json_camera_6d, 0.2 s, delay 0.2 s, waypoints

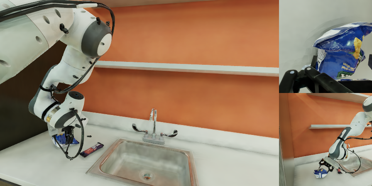R -440 263 812, -43 74 51, -53 -67 52, 88. Camera 454, 5 -99 -15
{"arm": {"position": [-0.440, 0.263, 0.812], "rotation": [-0.732, 0.048, -0.680, -0.530, -0.666, 0.524], "gripper": 0.088}}

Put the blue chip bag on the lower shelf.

{"arm": {"position": [-0.442, 0.277, 0.818], "rotation": [-0.731, 0.060, -0.679, -0.528, -0.680, 0.508], "gripper": 0.088}}
